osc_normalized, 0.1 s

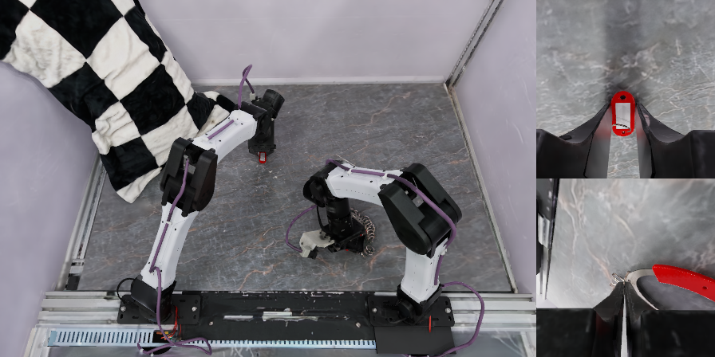R 151 -192 27, -47 -21 -86, 74 44 -51, 2. L 465 60 17, 40 -1 -92, 0 -100 1, 21. Camera -164 9 963, 49 3 -87, 1 -100 -3

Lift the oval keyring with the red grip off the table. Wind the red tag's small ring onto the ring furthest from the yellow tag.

[0.000, 0.000, 0.000, 0.000, 0.000, 0.000, 1.00, 0.001, 0.003, 0.000, 0.000, 0.000, 0.000, 0.71]
